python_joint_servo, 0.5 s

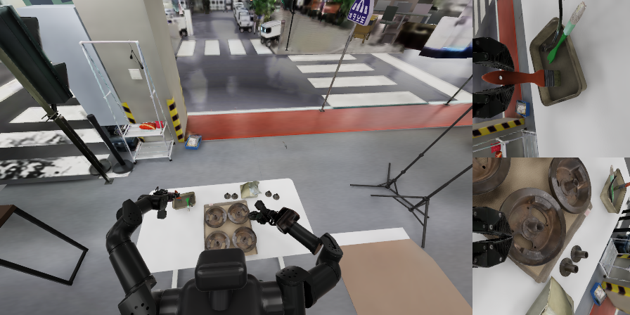R joints -42 -57 61 -98 -51 30 14, 517 -170 67, 45 54 -71, 77 -64 0, 0. L joints -111 37 -154 -69 -51 -9 1, 673 351 139, 63 -13 -77, 17 99 -3, 22. Camera -67 -39 1278, 69 -4 -73, -5 -100 0
right.servo_j([-0.738, -0.993, 1.058, -1.705, -0.885, 0.530, 0.252])
right.gripper.move(0.000)
left.servo_j([-1.931, 0.651, -2.679, -1.201, -0.886, -0.149, 0.019])
left.gripper.move(0.022)

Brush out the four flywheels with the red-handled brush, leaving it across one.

right.servo_j([-0.738, -0.993, 1.058, -1.706, -0.885, 0.530, 0.252])
left.servo_j([-1.967, 0.657, -2.681, -1.217, -0.890, -0.169, 0.012])
left.gripper.move(0.000)
